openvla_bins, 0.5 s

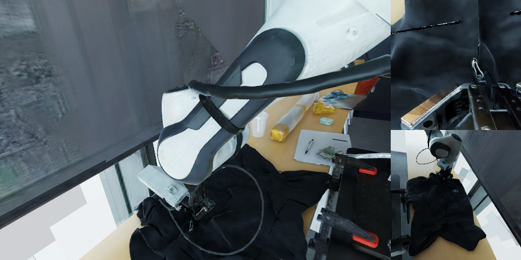R -5 231 567, 6 91 40, -70 -25 67, 15. Camera 511, -9 -91 -41

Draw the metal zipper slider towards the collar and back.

109 133 110 128 128 128 0
